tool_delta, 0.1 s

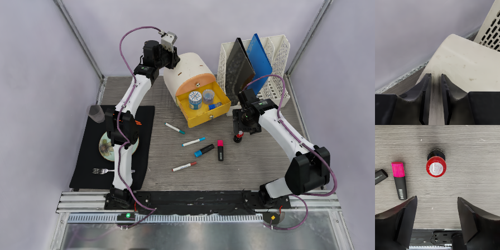R 227 829 436, 1 95 32, 100 -1 1, 60. L -73 695 774, 55 26 79, 82 0 -57, 15. Camera 963, -3 87 50, 100 3 0

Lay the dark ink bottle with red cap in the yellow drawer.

R506499516501502500499 L500500500500500500499
